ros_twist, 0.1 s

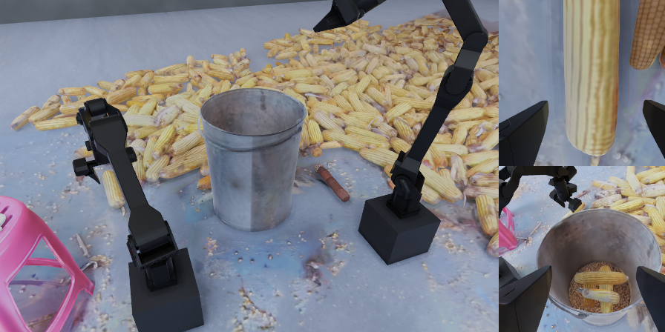R 193 -127 580, 47 66 -59, 75 -65 -13, 61. L 489 441 87, 9 2 -100, 15 -99 -1, 68. Camera -523 302 761, 78 -27 -57, -34 -94 -1

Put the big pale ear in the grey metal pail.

right_twist: {linear: {x: 0.000, y: 0.000, z: 0.000}, angular: {x: 0.00, y: 0.00, z: 0.00}}
right_gripper: {position: 0.062}
left_twist: {linear: {x: 0.017, y: 0.003, z: -0.049}, angular: {x: 0.00, y: 0.00, z: 0.00}}
left_gripper: {position: 0.068}
